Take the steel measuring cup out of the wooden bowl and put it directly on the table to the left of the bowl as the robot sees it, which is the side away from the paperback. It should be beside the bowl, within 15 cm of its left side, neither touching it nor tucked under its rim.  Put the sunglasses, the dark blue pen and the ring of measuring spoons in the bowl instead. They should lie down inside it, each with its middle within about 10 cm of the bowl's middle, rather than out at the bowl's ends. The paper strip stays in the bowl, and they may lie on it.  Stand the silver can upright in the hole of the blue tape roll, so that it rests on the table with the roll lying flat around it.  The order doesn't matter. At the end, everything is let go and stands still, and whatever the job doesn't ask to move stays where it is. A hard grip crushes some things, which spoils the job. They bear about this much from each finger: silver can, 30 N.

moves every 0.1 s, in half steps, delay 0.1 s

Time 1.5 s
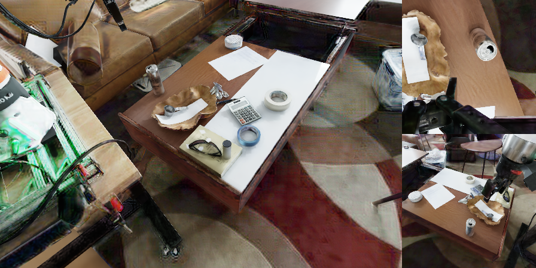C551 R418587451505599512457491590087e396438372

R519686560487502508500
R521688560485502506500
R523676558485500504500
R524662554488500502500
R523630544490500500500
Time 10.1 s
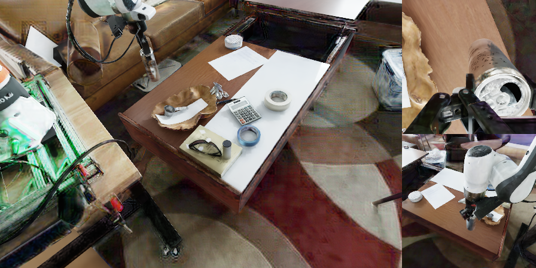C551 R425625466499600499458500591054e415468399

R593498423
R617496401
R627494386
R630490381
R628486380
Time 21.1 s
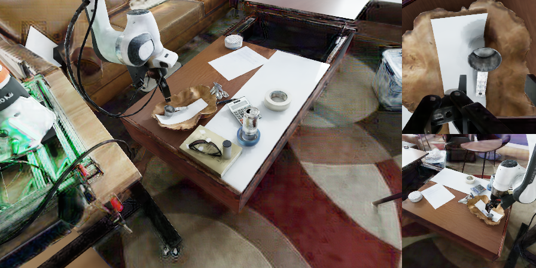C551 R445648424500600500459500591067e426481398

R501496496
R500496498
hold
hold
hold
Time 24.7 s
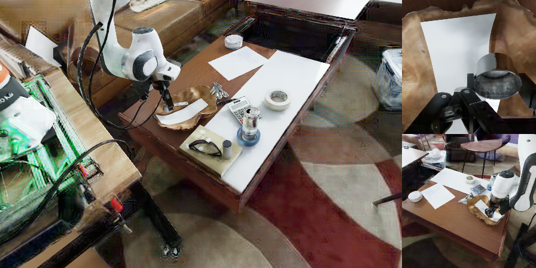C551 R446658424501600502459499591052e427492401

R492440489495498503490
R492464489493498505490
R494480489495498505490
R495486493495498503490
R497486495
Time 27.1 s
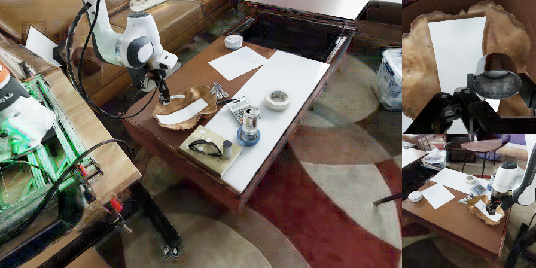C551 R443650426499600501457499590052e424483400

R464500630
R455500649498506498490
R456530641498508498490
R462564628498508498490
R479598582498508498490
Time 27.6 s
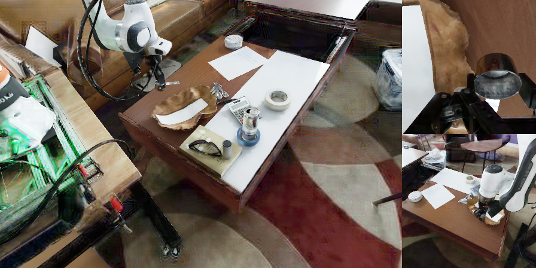C551 R436649448499600501456499590052e418484405

R493620543498508498490
R503614517498508498490
R509598507498508498490
R511576510501508496490
R510558512501508496490
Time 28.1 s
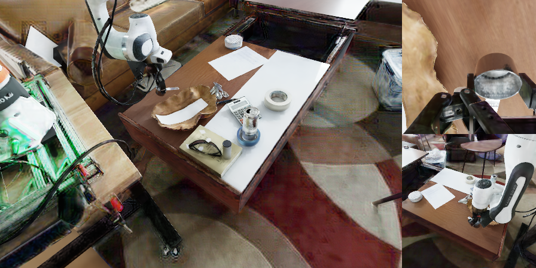C551 R433665454498600499456500590052e415499411

R508538511501508496490
R508526511501508496490
R507518509501506496490
R505514507501506496490
R503512505501506496490
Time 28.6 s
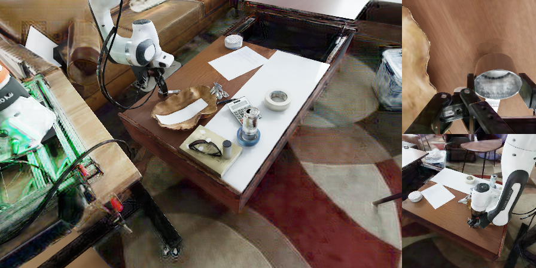C551 R434669455498600500456499590052e416504411

R502512502500506498490
R502510502498506498490
R500508502
R500506502
hold
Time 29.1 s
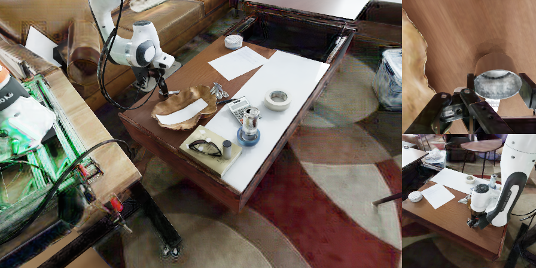C551 R434670456499600500459500591052e415505412

hold
hold
R503498496
R502498498
R500498498
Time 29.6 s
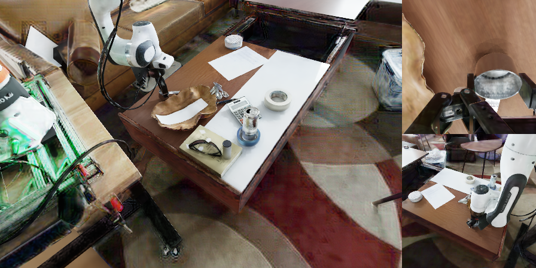C551 R434671456500600500459500591052e414506412

hold
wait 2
R498498498500500500518
R498498498500500500518
R498498498500500500518
R498498498500500500511
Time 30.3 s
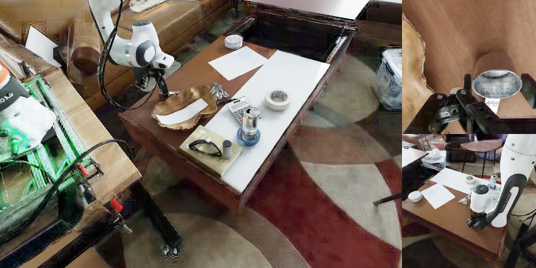C551 R434671456500600500459500591067e414506412

hold
hold
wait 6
R500476502
R500456502
R502432502
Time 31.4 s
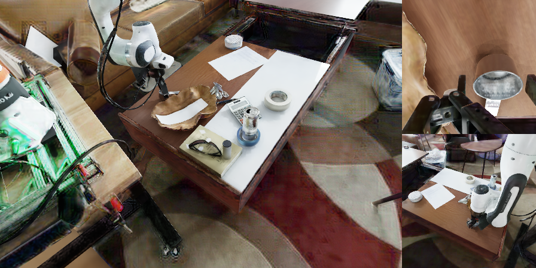C551 R434670456500600499459500591069e414505412

R502414500
R535408499502486498504
R567406496505472497500
R616434496507452495500
R653462493507438493500
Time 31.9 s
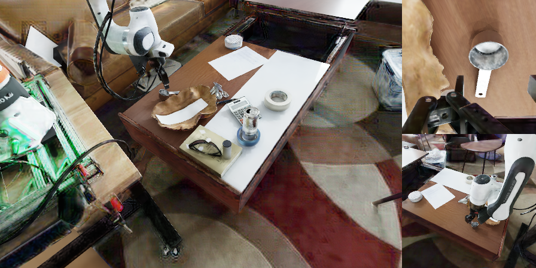C551 R442655458503600503451499587073e418495408

R673488495507430493500
R679506506509426493500
R681516518511424494500
R680526528513424492500
R669530532513430492500
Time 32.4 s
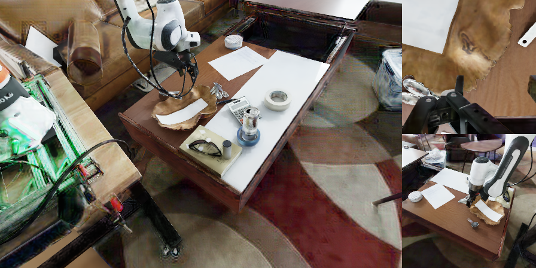C551 R474651455505599509419499558073e434496394

R661532531513434492500
R633532531511446492500
R609530529511456494500
R571530523507472495500
R541526521505482497500
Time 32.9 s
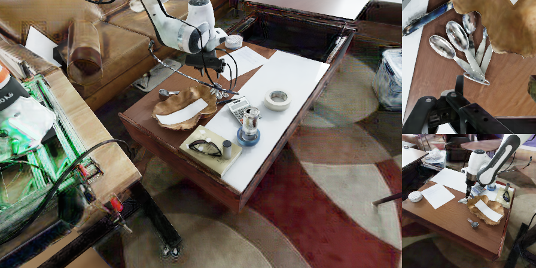C551 R496652458504599516405499532073e445507382

R524522516503490496500
R514518512500492498500
R515514508500494498500
R516512504500494498500
R514512502
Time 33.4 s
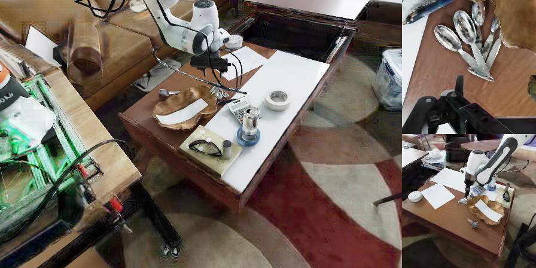C551 R498654460504598518404499527073e445512381

R510510502
R506506499
hold
hold
R498496500
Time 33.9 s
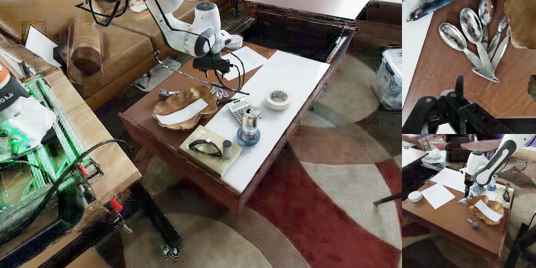C551 R500656460505598518403500526073e445515381

R498496500
R496496499
R498496498
R498498498
R498498498
R498498498
R498496498
R502520502
R505542507
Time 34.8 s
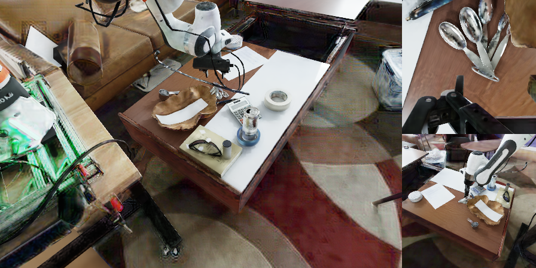C551 R500655460504598518403500526073e445516381

R508568513
R509582522500498498500
R510586526
R510578528
R512558526
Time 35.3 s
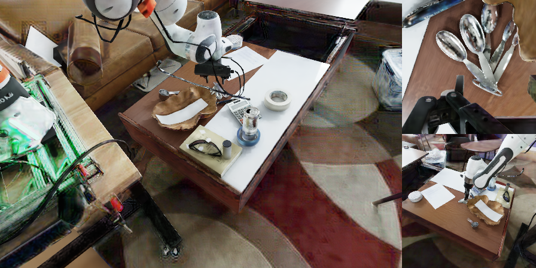C551 R500665460503599517403499524073e443524382

R512548524
R513540522
R509536520
R507534519
R505532517
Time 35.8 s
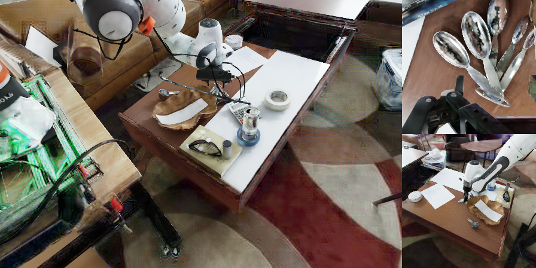C551 R501672462504599517403500524073e439535383

R503532517
R503532517e460552520
R502528514e460546524
R504522513
R504514513
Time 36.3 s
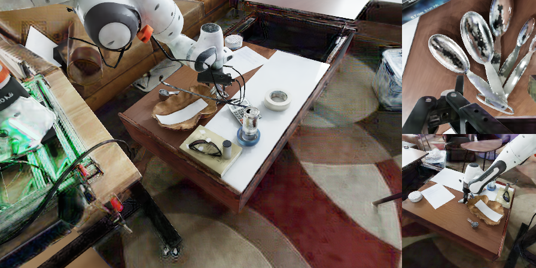C551 R501676463503598518403498525073e435541385

R505510509
R505508505
R504508503
R502508502
R499506504
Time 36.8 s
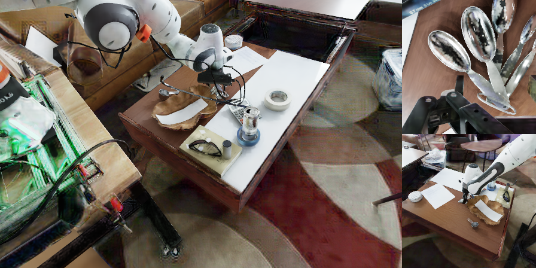C551 R502677464504598518403500525073e433543386

R499504504
hold
hold
hold
hold
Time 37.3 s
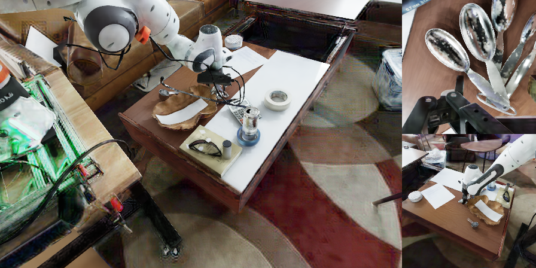C551 R502677464505598518403500525073e432544386

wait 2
R498496498
R498494498
R498492498500500502493
R499490496500500502493
R499488496500500502486
R499486496500500502491
R499486496500500502484
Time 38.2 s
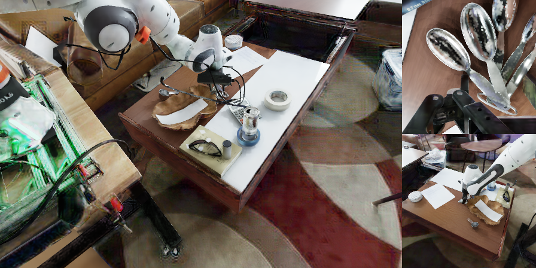C551 R502677465505598518403501525060e432544386

R497486493500500502491
R495488493500500502480
R493488491500500502487
R493488491500500502460e515464508
R493490491500500502465e513466508
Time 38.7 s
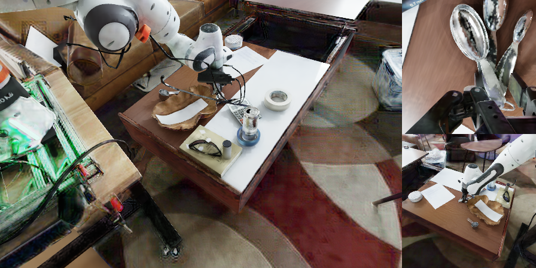C551 R502676465505598518403500525034e433543387

R495490493500500500466
R492490497500500500476
R489496494500500502484
R485500494499500504484
R483506493499500504484
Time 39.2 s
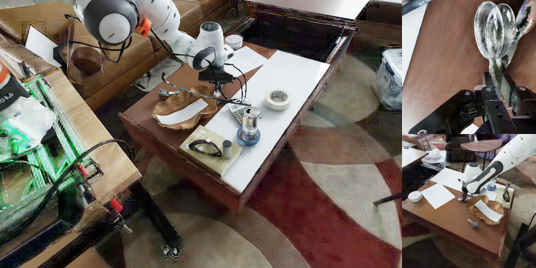C551 R503674465506598519403501525016e434541387

R487506494
R492506497
R498504498
hold
hold
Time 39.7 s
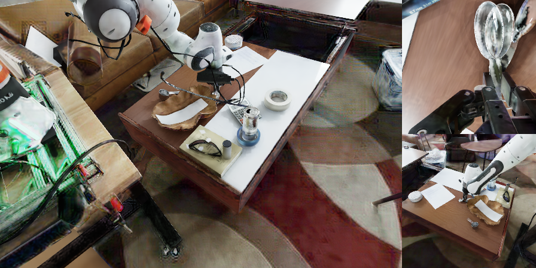C551 R501675463504598518403500525016e434539388

hold
R501500504
R499500504
R513484508
R525470510
R527442506
R522422499
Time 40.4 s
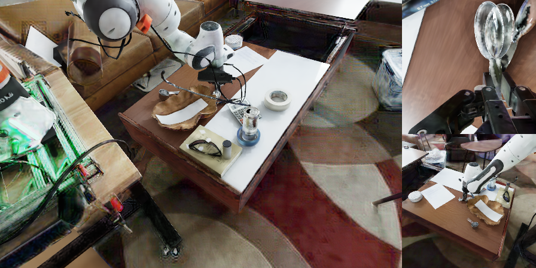C551 R504672464506598519403501525015e436536387

R508408489
R493400481
R483426479
R477456480
R476480484
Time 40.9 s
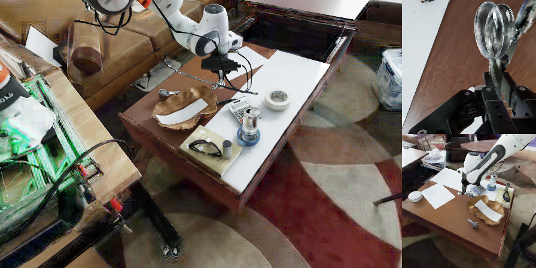C551 R508657464505598519403500525015e440523387

R479496489
R485502494
R490500496
R496498499
R500496500
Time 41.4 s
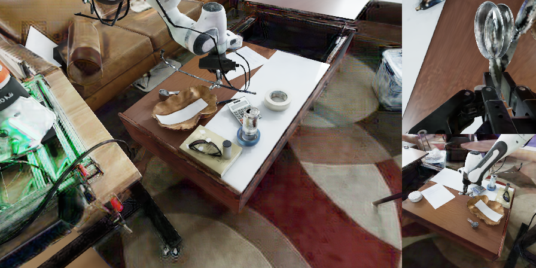C551 R505657462504598519403499524015e441519387

R504496501
R504496501
hold
hold
hold
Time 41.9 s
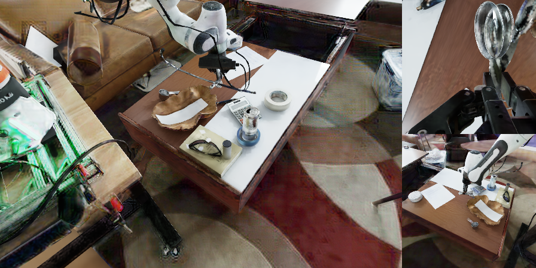C551 R505656462504598519403499525015e441518387

hold
R483502489498508500490
R467502477500516500490
R438500454498532500490
R417496432498542500490
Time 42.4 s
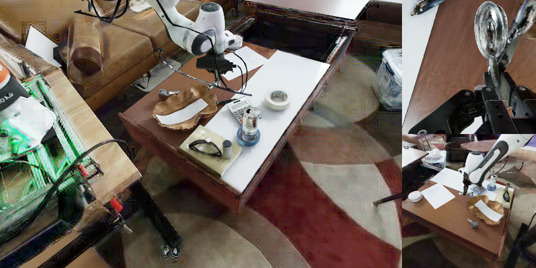C551 R502658461505598520405498532015e441515388

R393490410496556499490
R377482396494564499490
R366476388494570499490
R364470384494572499490
R368470386494574497490
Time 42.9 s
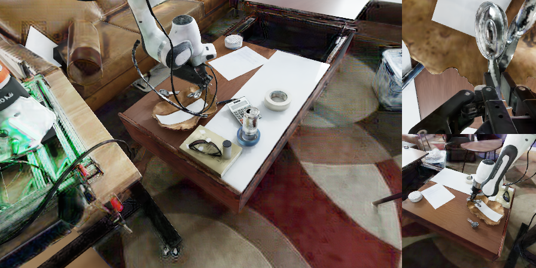C551 R479659445511598517425497566015e436503394

R374474387494574497490
R407504411494556497490
R437532434494538497490
R478544462497522495490
R507552483497512493490
